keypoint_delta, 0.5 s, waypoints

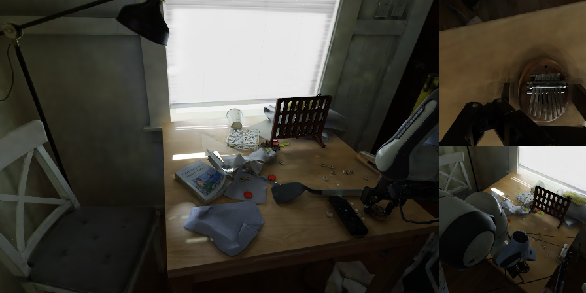R 559 636 632, 0 100 0, -100 0 0, 71. Camera 646, 2 53 85, 100 -3 0

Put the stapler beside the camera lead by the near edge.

R503431508505499503496499496
